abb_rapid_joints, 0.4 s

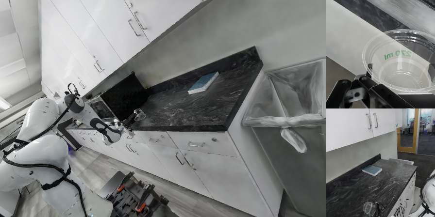R joints 50 60 5 -88 -117 100 117, 623 483 63, 99 -16 3, 15 84 -51, 81. Camera 120 -692 382, 50 81 -30, 62 -58 -53
MoveAbsJ [50.0,59.9,5.4,-87.7,-117.2,100.3,116.9], vmax, fine, tool0;
g_MoveTo 80.9;

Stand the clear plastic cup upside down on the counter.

MoveAbsJ [50.9,61.3,4.5,-90.2,-121.5,94.7,138.7], vmax, fine, tool0;
g_MoveTo 80.3;
